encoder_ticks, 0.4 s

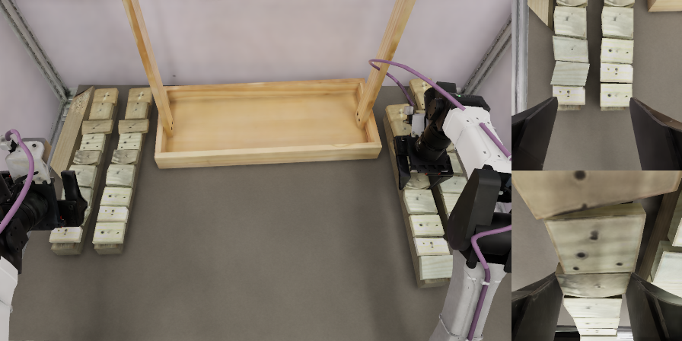R joints -7 130 113 -67 0 -7, 427 -359 61, 6 0 -100, 1 -100 0, 61. L joints 22 63 53 -31 16 13, 304 387 197, 76 1 -65, 2 -100 0, 79. Camera -20 6 875, 51 1 -86, 1 -100 -1
1972,3532,3330,1284,2048,1965,61,2301,2765,2652,1695,2233,2202,79

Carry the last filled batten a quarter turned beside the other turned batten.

1973,3538,3289,1323,2049,1965,19,2301,2765,2652,1695,2233,2202,80
